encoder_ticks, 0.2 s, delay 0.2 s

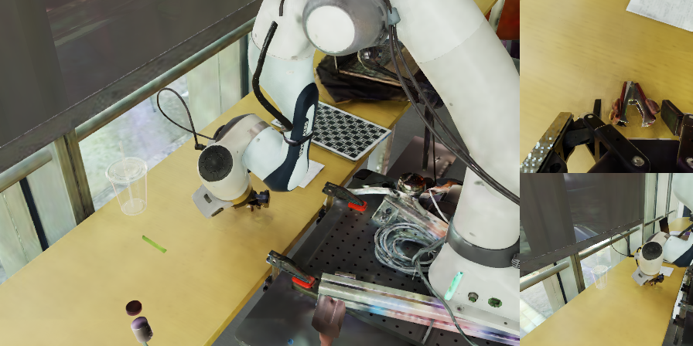R joints 16 42 -10 -121 -75 149 -33, 538 -27 20, 23 -56 -79, -92 -39 1, 72. Camera -76 817 936, 44 -65 -62, -83 -56 0
2232,2525,1931,667,1194,3747,1673,72

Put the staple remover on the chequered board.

2233,2522,1930,664,1196,3748,1670,68
